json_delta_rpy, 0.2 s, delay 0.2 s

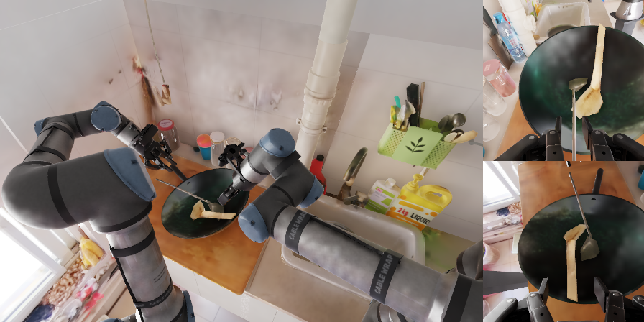R 414 66 281, 12 42 -90, 84 -52 -13, 63. L 576 305 229, -13 -71 -69, -95 28 -11, 30. Camera -84 4 949, 70 3 -71, 7 -100 3

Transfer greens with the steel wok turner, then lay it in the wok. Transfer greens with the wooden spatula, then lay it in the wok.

{"right": {"position": {"x": -0.3, "y": 0.0, "z": -0.9}}, "left": {"position": {"x": -0.1, "y": 0.0, "z": -0.5}}}
